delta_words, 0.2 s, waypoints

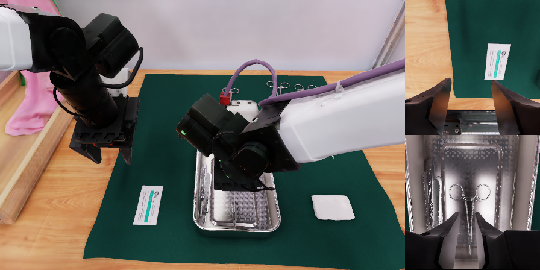R 53 440 316, 2 78 63, 100 -1 -2, 22. L -172 378 327, 0 95 30, 100 0 -3, 55. Camera 494, -1 70 71, 100 1 0

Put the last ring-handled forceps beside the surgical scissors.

R right 2 down 17 near 1 tipaway 0 close 1 L open 1
